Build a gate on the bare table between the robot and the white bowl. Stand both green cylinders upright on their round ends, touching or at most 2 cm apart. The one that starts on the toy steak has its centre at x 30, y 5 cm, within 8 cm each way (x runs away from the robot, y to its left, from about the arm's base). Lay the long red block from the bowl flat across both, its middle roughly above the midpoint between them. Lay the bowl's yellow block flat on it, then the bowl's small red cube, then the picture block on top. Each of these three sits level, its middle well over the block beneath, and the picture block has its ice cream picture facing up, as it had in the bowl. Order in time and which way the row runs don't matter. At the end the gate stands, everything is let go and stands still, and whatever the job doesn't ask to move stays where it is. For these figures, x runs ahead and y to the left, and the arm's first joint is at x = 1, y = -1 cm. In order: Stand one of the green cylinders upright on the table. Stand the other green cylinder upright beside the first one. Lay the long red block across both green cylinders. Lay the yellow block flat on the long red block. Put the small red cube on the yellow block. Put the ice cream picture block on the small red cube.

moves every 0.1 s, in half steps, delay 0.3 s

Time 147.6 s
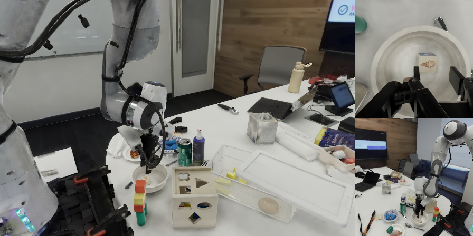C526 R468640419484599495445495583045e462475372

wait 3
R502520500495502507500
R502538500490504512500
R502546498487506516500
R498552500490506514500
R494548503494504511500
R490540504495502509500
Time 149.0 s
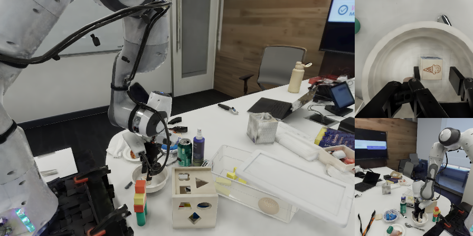C526 R468649419478597491447496585045e468484375

R494522499
R494516501
R496512501
R498506502
R498504502
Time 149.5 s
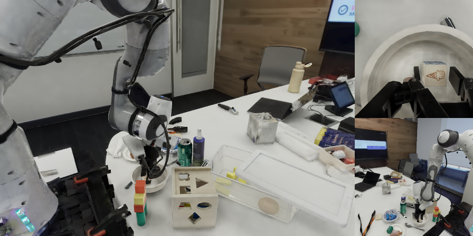C526 R467652417478597490448496585045e469486376

R498504502
R498504502
hold
hold
hold
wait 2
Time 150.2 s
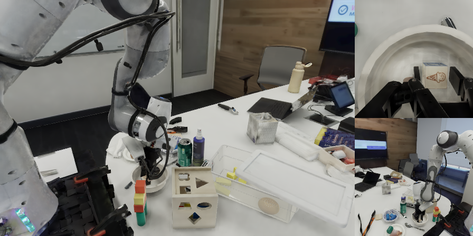C526 R467653418477597490447496585045e469487377

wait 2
R500498500500500500460
R500498500500500500460
R500498500500500500460
R500498500500500500466
R500498500500500500471
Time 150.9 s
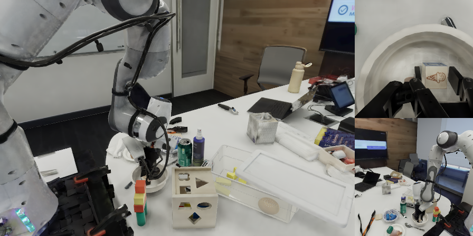C526 R467653418477597490447496585038e469488377

R500498500500500500471
R500472500500500500471
R500446500
R499398496
R494356489
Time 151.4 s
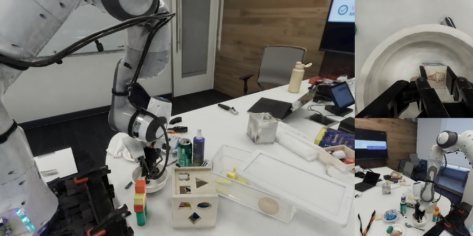C526 R467653418477597490448496585029e469487376

R494332454496508501490
R495366444494508499490
R494370418494514499490
R490382392494526499490
R491380372494536499490
